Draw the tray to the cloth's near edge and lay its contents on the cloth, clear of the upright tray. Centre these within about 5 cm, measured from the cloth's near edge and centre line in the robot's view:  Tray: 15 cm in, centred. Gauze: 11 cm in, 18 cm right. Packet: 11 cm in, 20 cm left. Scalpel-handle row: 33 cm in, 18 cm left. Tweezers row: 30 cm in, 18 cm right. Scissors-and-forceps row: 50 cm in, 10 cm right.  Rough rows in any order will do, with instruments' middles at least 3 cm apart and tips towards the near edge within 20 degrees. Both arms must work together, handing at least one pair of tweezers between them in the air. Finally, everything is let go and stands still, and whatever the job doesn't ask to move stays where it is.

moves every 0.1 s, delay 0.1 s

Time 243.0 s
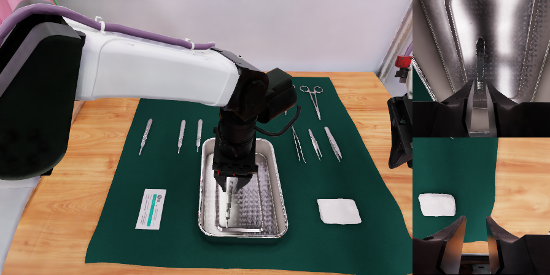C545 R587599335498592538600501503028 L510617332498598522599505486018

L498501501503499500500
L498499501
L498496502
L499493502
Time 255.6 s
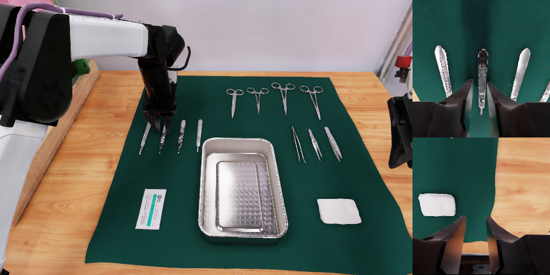C545 R587599335498592538600501503028 L470623382497597523600505494020

L502500499
L502501499
hold
L501497500
L500493500
L500479499
L499466497
L494452484502499500500
L488443471503499499500
L484441459504499499500
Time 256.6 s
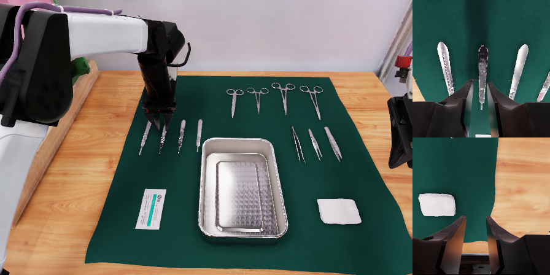C545 R587599335498592538600501503028 L469621380496598522600505494020

L483437458507499499500
L486443464509499498500
L486457463509499499500
L485469462509499499500
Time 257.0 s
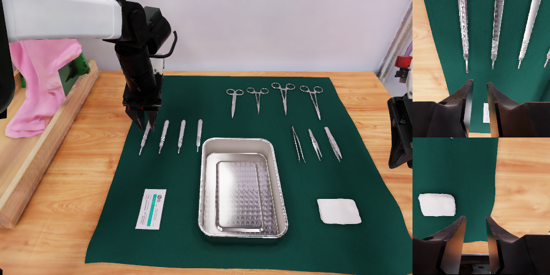C545 R587599335498592538600501503028 L464608368497597523600505494020

L485474461508498500500
L485474463510498499500
L486474465511498499500
L485477466511498499500
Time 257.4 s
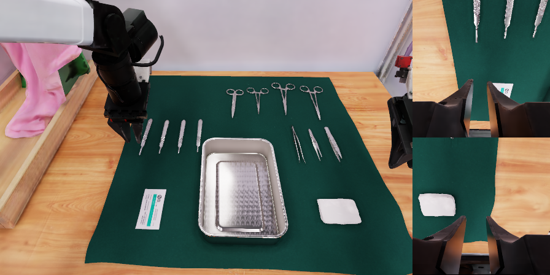C545 R587599335498592538600501503028 L459605356496597525600506495020

L489480477509498499500
L491483482509498499500
L492486485508499499500
L491489481507499500500
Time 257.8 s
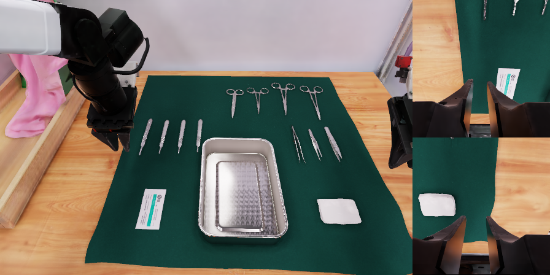C545 R587599335498592538600501503028 L456601346497595530600505496020

L492486483507499499500
L493486488507499499500
L494487490506499499500
L494489491505499500500
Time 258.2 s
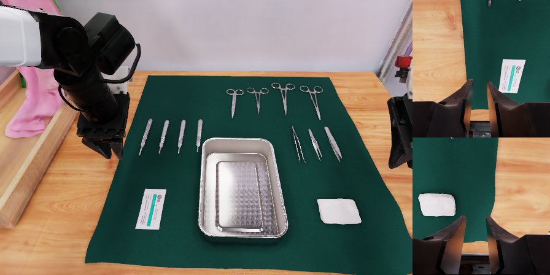C545 R587599335498592538600501503028 L454600341497595532600505496020

L494490490505499500500
L494490490505499500500
L494490490505499500500
L496490493505499500500
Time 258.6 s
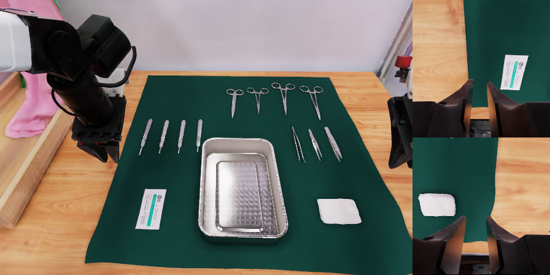C545 R587599335498592538600501503028 L452600338497594533600505496020

L496491495505499500500
L497492496504499500500
L497492497504499500500
L497491498505499500500
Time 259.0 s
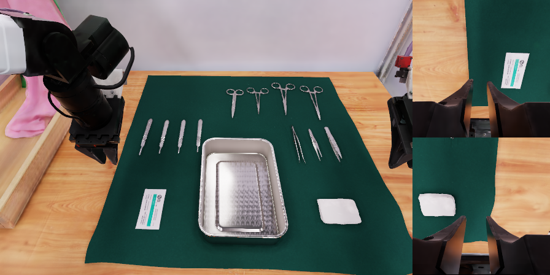C545 R587599335498592538600501503028 L452600337497594533600505496020

L497491498505499500500
L498492499504499500500
L499494500
hold
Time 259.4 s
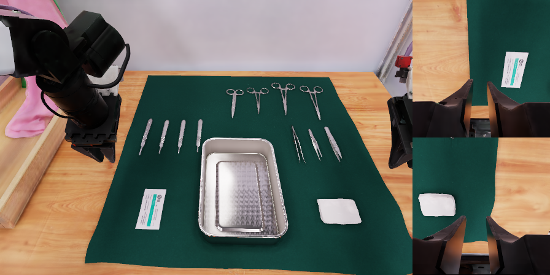C545 R587599335498592538600501503028 L452598337497593537600504497020

hold
hold
hold
hold
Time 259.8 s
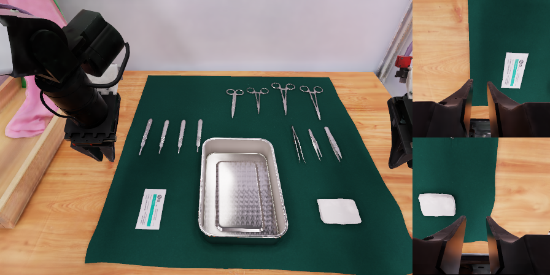C545 R587599335498592538600500503028 L452597337496593537600505498020

hold
hold
hold
hold
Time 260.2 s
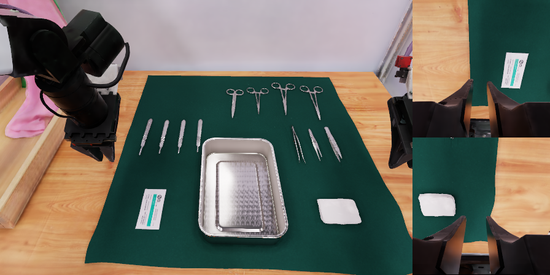C545 R587599335498592538600500503028 L452597337496593537600505498020

hold
hold
hold
hold
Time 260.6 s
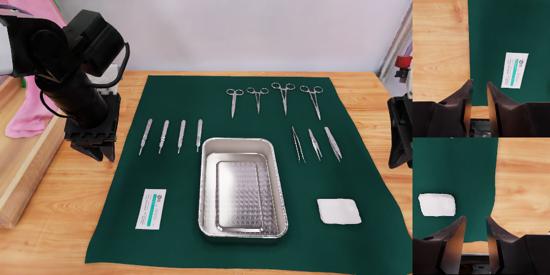C545 R587599335498592538600500503028 L452597337497593537600505498020

done
